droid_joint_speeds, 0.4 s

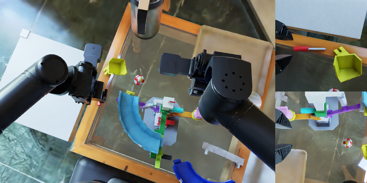R joints -42 -25 74 -90 31 51 72, 407 -84 206, 0 5 -100, 99 15 1, 31. L joints -11 29 -32 -79 93 56 57, 289 203 84, -3 -3 -100, 14 -99 3, 30. Camera 172 16 1086, 18 6 -98, 31 -95 0

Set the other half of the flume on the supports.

[0.00, 0.00, 0.00, 0.00, 0.00, 0.00, 0.00, 0.67, -0.06, -0.09, -0.01, 0.12, 0.01, -0.02, 0.10, 0.67]
